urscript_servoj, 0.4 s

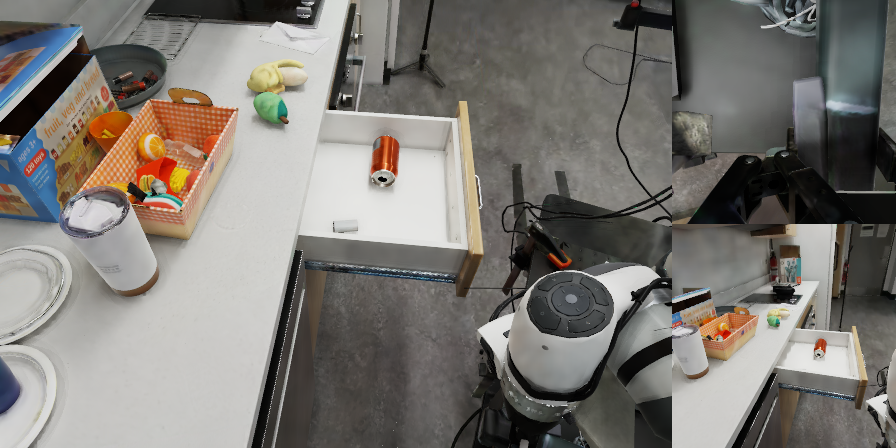R joints 23 9 30 -165 14 167 39, 171 264 105, -17 1 -98, -1 100 1, 57. Camera 341 538 809, 26 -58 -77, -91 -40 0
servoj([0.3971, 0.1588, 0.5268, -2.8780, 0.2415, 2.9085, 0.6836])
rq_move(89)

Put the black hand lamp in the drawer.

servoj([0.2683, -0.1678, 0.4546, -2.8849, 0.3373, 2.5890, 0.4408])
rq_move(205)
